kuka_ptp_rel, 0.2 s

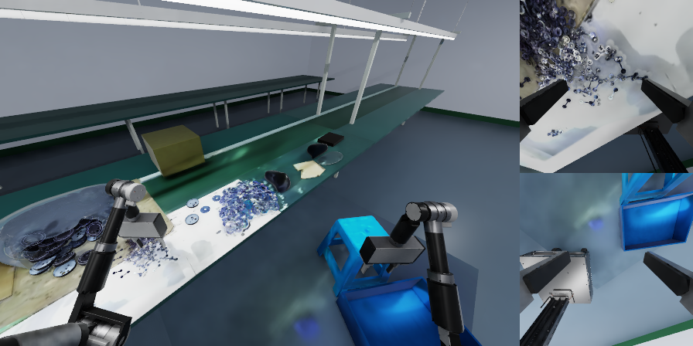R joints 119 -75 -85 -105 15 136 -2, 452 -412 55, -2 -1 -100, 0 -100 1, 82. L joints -112 -87 102 -111 -9 132 -16, 536 422 77, 1 1 -100, -1 -100 -1, 82. Torso joints 492. Base. Camera 138 -1 700, 82 0 -58, 0 -100 0

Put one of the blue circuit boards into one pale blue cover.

L: GRIP(80.8)
SET_base({forward 10.1, left -0.2, turn_left -1.08})
